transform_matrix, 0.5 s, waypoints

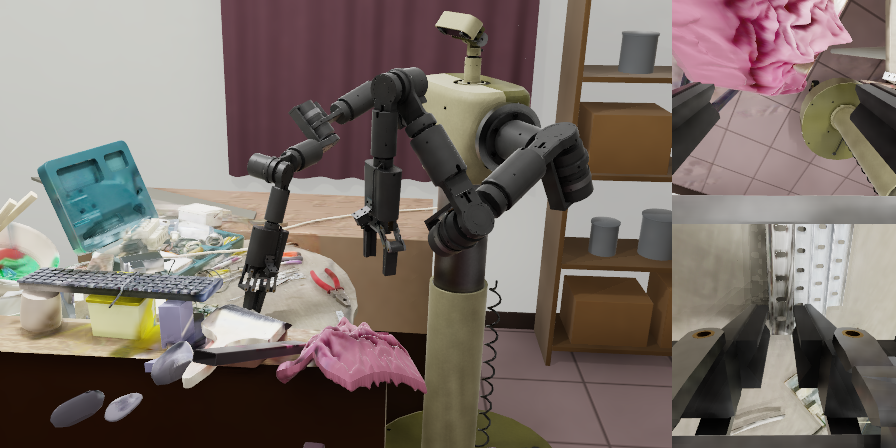R 570 -18 35, 30 10 -95, 91 29 31, 15. L 419 410 293, 2 -1 -100, 1 -100 1, 78. Camera 949 1611 857, -32 -88 -34, -94 35 0
right matrix: -0.302 0.905 0.299 0.570 0.953 0.285 0.099 -0.018 0.004 0.314 -0.949 0.035; gripper: 0.015
left matrix: 1.000 0.008 0.016 0.419 0.008 -1.000 -0.007 0.410 0.016 0.007 -1.000 0.293; gripper: 0.078

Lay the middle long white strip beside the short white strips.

right matrix: -0.300 0.909 0.290 0.571 0.954 0.287 0.089 -0.025 -0.002 0.303 -0.953 0.020; gripper: 0.011
left matrix: 1.000 0.010 0.014 0.419 0.010 -1.000 -0.007 0.410 0.014 0.007 -1.000 0.293
